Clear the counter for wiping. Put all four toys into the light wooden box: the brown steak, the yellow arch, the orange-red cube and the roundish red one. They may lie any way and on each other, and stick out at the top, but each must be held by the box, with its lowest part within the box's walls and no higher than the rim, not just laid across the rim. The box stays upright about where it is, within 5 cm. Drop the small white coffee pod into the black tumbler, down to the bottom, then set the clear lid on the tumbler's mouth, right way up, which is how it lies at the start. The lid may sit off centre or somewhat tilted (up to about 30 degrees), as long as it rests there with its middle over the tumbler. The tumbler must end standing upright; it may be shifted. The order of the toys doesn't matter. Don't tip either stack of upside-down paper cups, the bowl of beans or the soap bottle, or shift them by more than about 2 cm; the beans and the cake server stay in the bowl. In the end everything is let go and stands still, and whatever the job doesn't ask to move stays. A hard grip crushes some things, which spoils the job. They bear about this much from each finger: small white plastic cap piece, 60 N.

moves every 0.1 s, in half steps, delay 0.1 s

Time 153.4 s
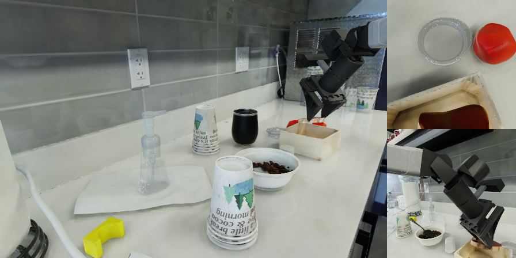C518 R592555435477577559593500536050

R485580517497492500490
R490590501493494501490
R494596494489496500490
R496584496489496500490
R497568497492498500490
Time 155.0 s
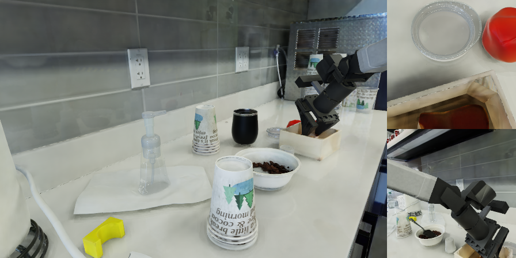C518 R591570438474576559592500540050

R500504500
hold
hold
hold
R500502500500500500514
R500502500500500500512
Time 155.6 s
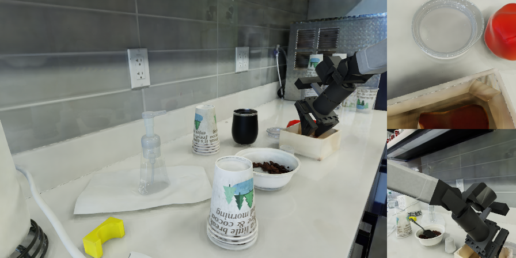C518 R591571438474577559592501540051

R499502499500500500511
hold
hold
hold
hold
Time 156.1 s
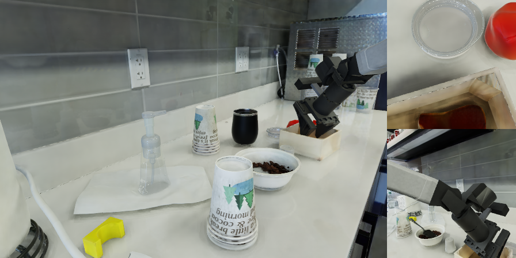C518 R591571438474577559592501540061

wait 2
R504460502504502502500
R508424503510502502500
R508390500511498503500
R504350510520496503500
R483332511528480506500
R463334505530466508500
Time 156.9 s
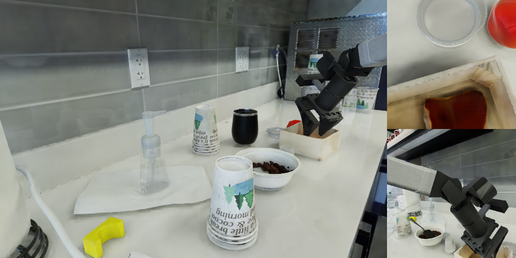C518 R591565435473580554591502541061

R435368479527448511500
R419398458524436511500
R389424432522424512500
R368436416522418515500
R360450402519416517500
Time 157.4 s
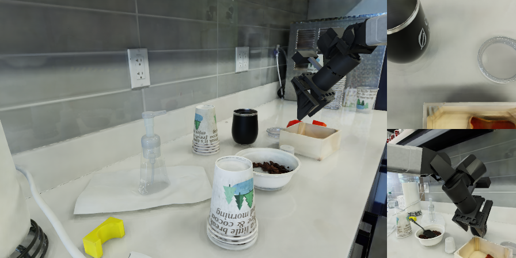C518 R579551429452573548572502569061

R363464396515418519500
R365476396512422519500
R365480396509424519500
R367468398511426520500
R367462400512428522500
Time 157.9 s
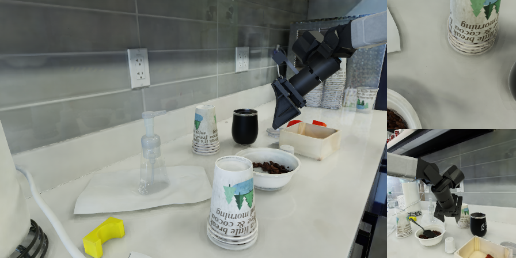C518 R551550409427566518528505596061

R368468402508428523500
R367472403507428521500
R367472406505428523500
R368468405504428524500
R374464411502430526500
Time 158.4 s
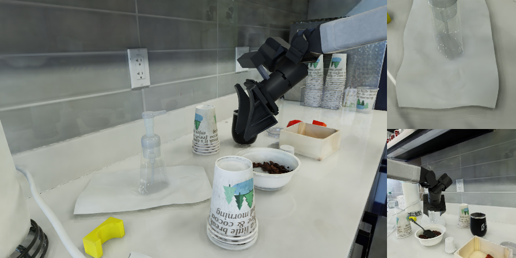C518 R525550388420557480480506598061

R380464418502434526500
R404464437504446524500
R422466453505456523500
R447468470505470520500
R459470483507478519500
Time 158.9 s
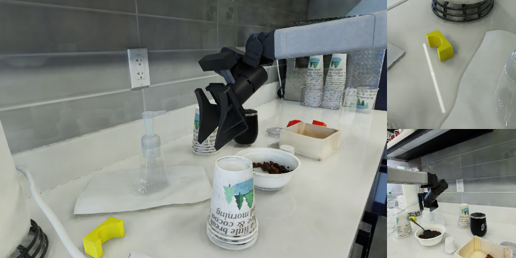C518 R506549373429549449446508584061

R479472492505488514500
R490474501505494511500
R494476503505498509500
R494478503504498507500
R494478503503498506500
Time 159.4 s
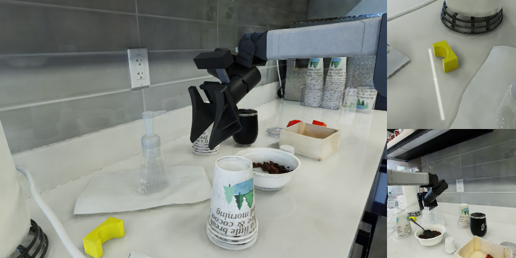C518 R503548372430546445440505580061

R494478503506498506500
R494478503506500506500
R496482504504500504500
R497482503
R497484503
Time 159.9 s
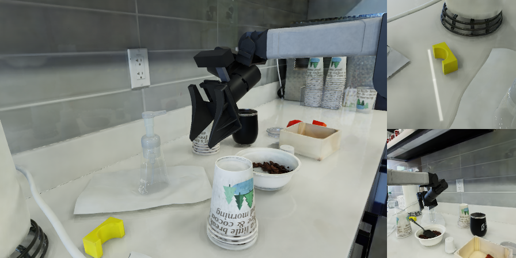C518 R503546372430546446440503580061

R500494500
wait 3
R493474484501500501500
R487446471504498504500
R474420447506500506500
R464408430506502506500
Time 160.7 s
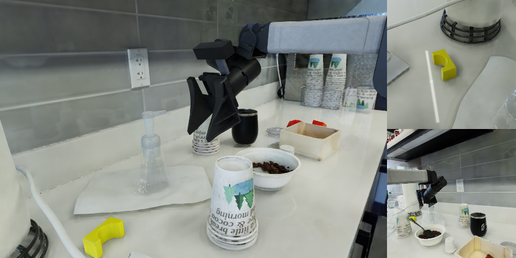C518 R501541370429545446439500579061

R457432408503506497500
R454444397500510494500
R448476390500512492500
R448512387496514484500
R442558404495514480500
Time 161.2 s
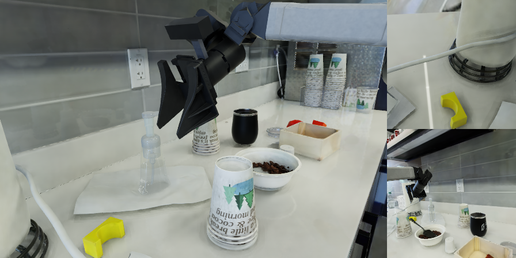C518 R487534351429545446437495578061

R437590422493514479500
R430598456495512483500
R428614477495510483500
R428622497496508484500
R428606505500506492500
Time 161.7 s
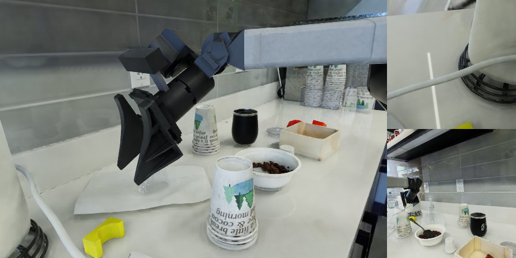C518 R473549336432549446438500578061

R436582517
R444570523
R466560519
R484554512
R494550506
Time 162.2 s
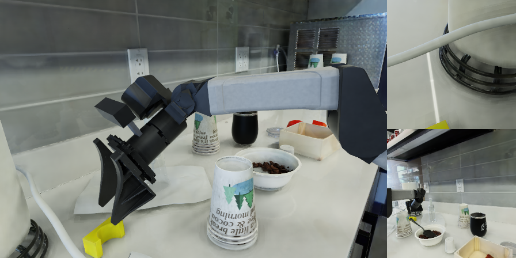C518 R462565338432550447438500579061

R506560500497502494500
R508558500496502493500
R508548500497502494500
R506528500
R506518500
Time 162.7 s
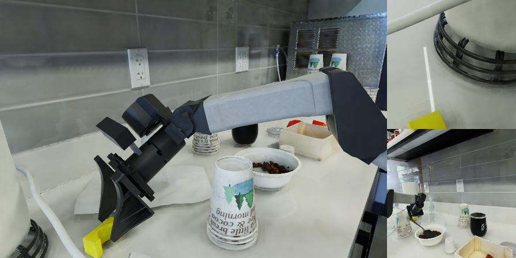C518 R461574339431549447438500579061

R504510502
R504510502
R504510502
R504508502
R504510499
R504510499
R504510499
R503510500
R503506500
R503504500
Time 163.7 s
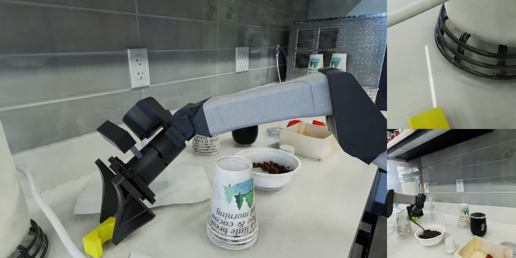C518 R461575338432550446439501579061

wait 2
R496492501
R497492500
R497492500
R497492503
R497494503
R497494503
R497492500
R497492500
R497494503
R497494503
R499494501
R497494500
R497494500
R499494501501500501460
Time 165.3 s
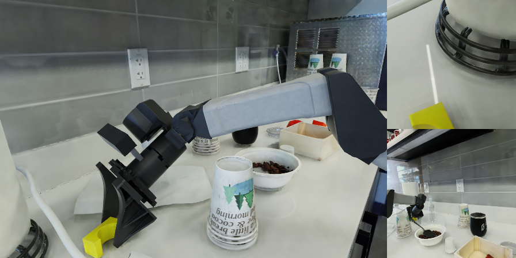C518 R462576338432550446439502579061

R499498501501500501460
R500500500500500500462
R500500500500500500481
R500500500500500500482
R500500500500500500482
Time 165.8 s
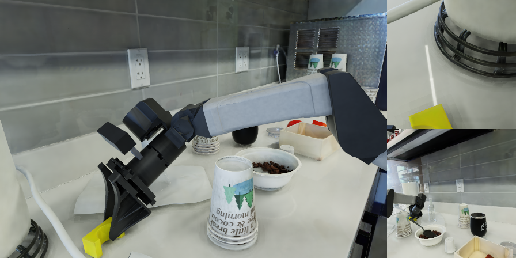C518 R461576338432550447439502579028

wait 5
R500470500500500503490
R497440500501500504490
R497414494
R495400491504502507490
R511386497507518499490
R527374502509532492490
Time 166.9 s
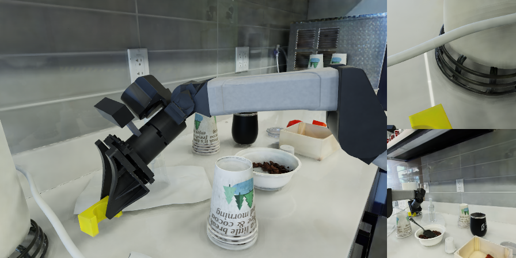C518 R462563339431551448440501580028

R548358513510550488490
R559332524513562490490
R588334555512576489490
R608358582509584486490
R628404597505586485490
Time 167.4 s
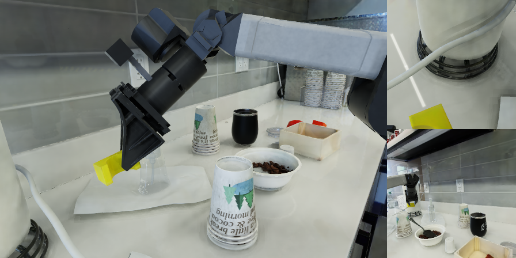C518 R473540342426562475469501595028

R636448602500582483490
R639494611496576484490
R636518611496568487490
R636528605496560490490
R638526598497554494490
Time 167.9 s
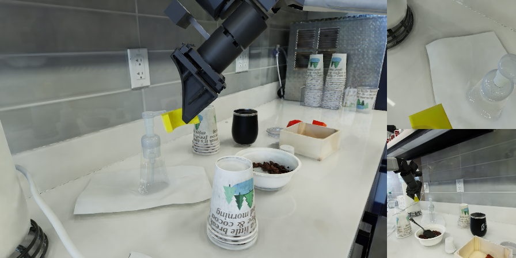C518 R499531362428568511516500599028

R636520594497550500490
R638516590500546503490
R636520588500542506490
R634526585501540504490
R632534584500538503490
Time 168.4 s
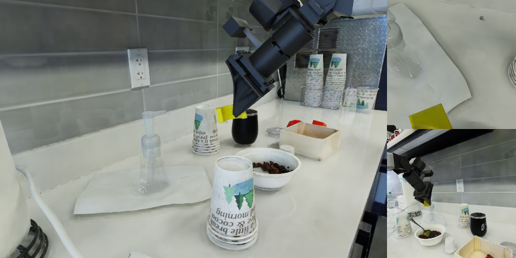C518 R526535384435567536548500588028

R630538581500536503490
R627540581500536503490
R625540580501534504490
R622546579500534503490
R621552578496534501490
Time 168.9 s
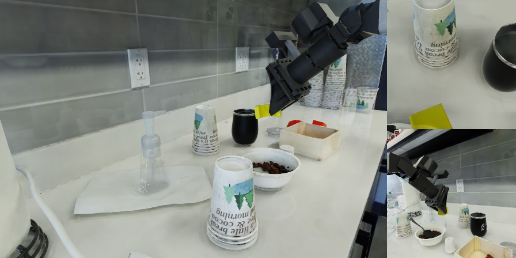C518 R553540407447563556572500569028

R618550578496534501490
R615550581496536501490
R608556582496536501490
R604562583494536500490
R594568573492536500490
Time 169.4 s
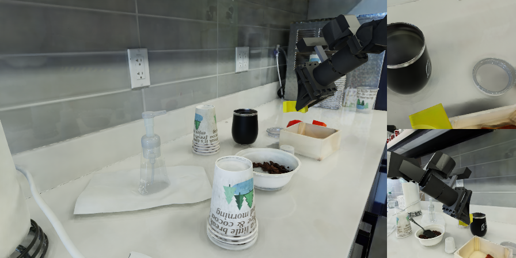C518 R578544427463558572589499546028

R589568567492536500490
R571572551492530500490
R556576538492526500490
R529580516492516500490
R513592499490508501490
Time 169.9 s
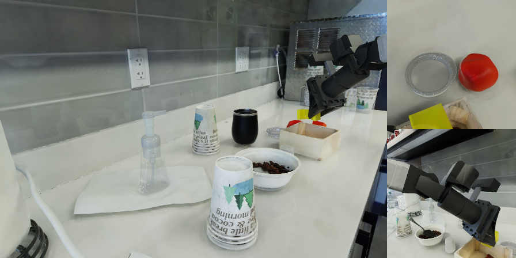C518 R593554441479559578596499527028

R503600486486504500490
R500604480484502498490
R500590480487500498490
R502576482489500500490
R502552484492500500490
